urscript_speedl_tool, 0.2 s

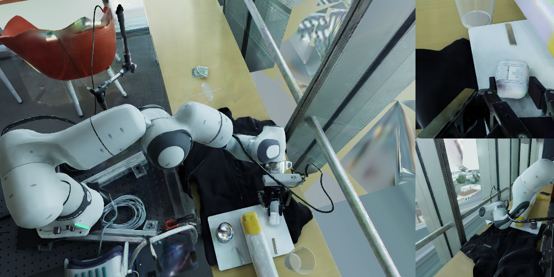R 264 1092 232, 5 59 -80, -100 1 -5, 39. Camera 1133, 0 89 46, 100 0 0

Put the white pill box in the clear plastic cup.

speedl(in_tool([0.027, -0.006, -0.026, 0.00, 0.00, 0.00]), a=5)
rq_move(255)
